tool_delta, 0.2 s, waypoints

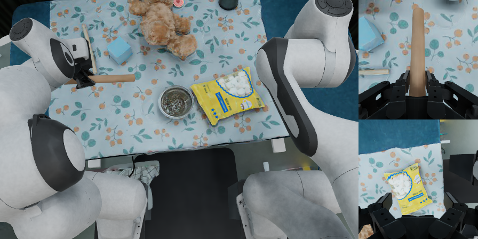R 276 813 383, -2 100 2, -1 2 -100, 85. L -319 962 447, 22 97 5, 23 0 -97, 26. Camera 1126, -1 96 29, 100 1 0

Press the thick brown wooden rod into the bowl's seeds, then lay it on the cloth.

L479491513499510504474
